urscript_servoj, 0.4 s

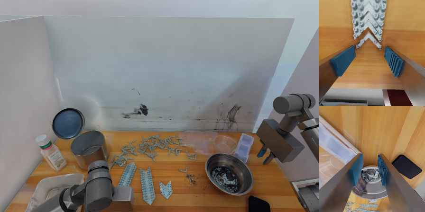R joints 158 -75 65 56 33 -116 -85, 444 -454 126, 1 0 -100, -99 -15 -1, 28. L joints -108 -95 154 -106 -16 118 -71, 273 155 25, 0 0 -100, 1 -100 0, 56. Torso joints 111. Base. Camera 53 0 691, 81 -1 -59, 0 -100 1
servoj([2.7535, -1.3153, 1.1289, 0.9757, 0.5738, -2.0332, -1.4891]) # right
rq_move(160) # right
servoj([-1.8798, -1.6555, 2.6923, -1.8559, -0.2763, 2.0528, -1.2445]) # left
rq_move(63) # left
set_torso([0.111])
set_base([0.000, 0.000, 0.0000])

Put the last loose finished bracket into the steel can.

rq_move(157) # right
servoj([-1.8762, -1.6555, 2.6923, -1.8575, -0.2705, 2.0495, -1.2435]) # left
rq_move(37) # left
set_base([0.000, 0.000, 0.0006])
